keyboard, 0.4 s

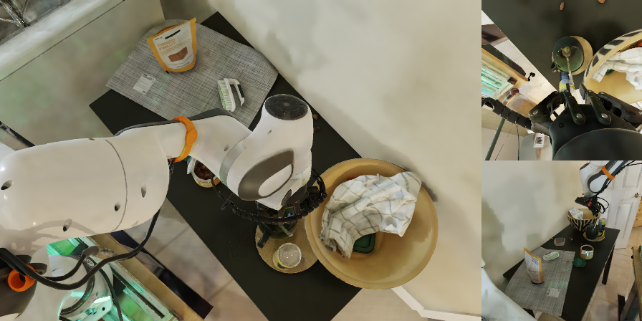R 103 896 150, 9 93 -36, 98 -2 19, 30. Camera 1104, 0 95 30, 100 0 0

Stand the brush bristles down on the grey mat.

> f1 x1
